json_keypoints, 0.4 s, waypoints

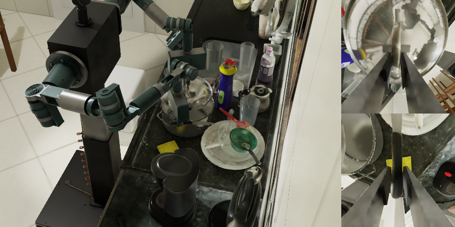R 484 -155 173, 5 2 -100, 52 -85 0, 17. L 456 57 200, -1 -1 -100, -88 -47 1, 13. Base. Head 0 52. Camera 822 -1441 1510, -20 69 -70, 96 28 0
{"right": {"points": [478.3, -157.9, 293.0, 474.2, -139.3, 173.1, 493.5, -170.9, 173.2]}, "left": {"points": [456.4, 58.0, 320.2, 441.2, 49.5, 200.3, 470.2, 64.9, 200.0]}, "base": [0.0, 0.0, 0.000], "head": [0.000, 0.908]}

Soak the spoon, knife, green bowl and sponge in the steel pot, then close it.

{"right": {"points": [478.6, -157.6, 293.2, 478.3, -146.6, 173.3, 489.4, -163.3, 173.4]}, "left": {"points": [451.0, 74.1, 327.1, 442.4, 68.9, 207.1, 460.0, 78.4, 207.1]}, "head": [0.000, 0.906]}
